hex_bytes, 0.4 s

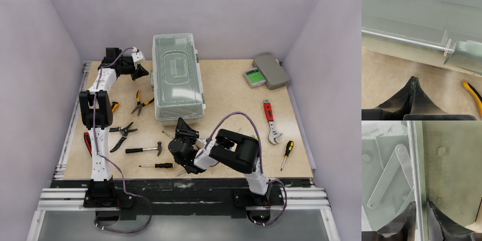R 8 865 472, 19 10 98, -5 99 -9, 14. L -172 869 759, 87 36 35, 34 11 -94, 0. Camera 972, 0 88 48, 100 0 0

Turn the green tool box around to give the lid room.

82F7FF812800800800FF87FB83F9AD80381380BFFF
